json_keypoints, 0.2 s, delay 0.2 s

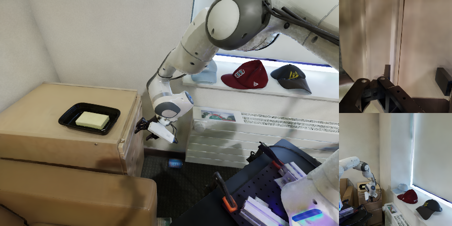R 634 168 -149, 38 51 -77, 46 62 63, 66. Camera 81 410 506, 62 -46 -64, -55 -83 7
{"arm": {"points": [588.3, 107.1, -55.9, 614.1, 141.2, -176.0, 653.5, 194.8, -121.6]}}

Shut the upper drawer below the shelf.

{"arm": {"points": [602.7, 125.3, -62.2, 628.9, 161.0, -181.7, 668.1, 213.8, -126.6]}}
